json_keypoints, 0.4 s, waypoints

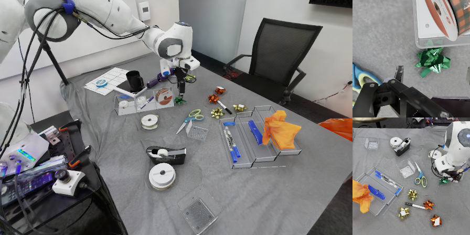R 718 -70 76, -6 6 -100, 51 86 2, 88. Camera 263 -724 617, 40 62 -67, 81 -58 -6
{"arm": {"points": [725.1, -77.4, 195.5, 690.6, -116.9, 74.8, 745.7, -23.8, 77.1]}}

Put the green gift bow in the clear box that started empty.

{"arm": {"points": [730.8, -71.5, 188.8, 694.1, -112.3, 69.1, 747.4, -18.2, 69.6]}}
